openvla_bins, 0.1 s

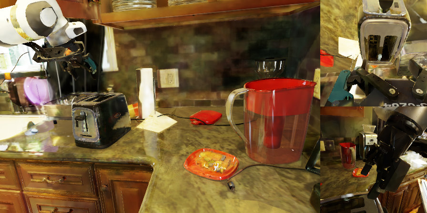R -293 -111 807, 23 70 68, -94 -3 35, 89. Camera 372, -6 -96 -27

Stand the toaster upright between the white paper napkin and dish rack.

128 128 128 128 128 128 254
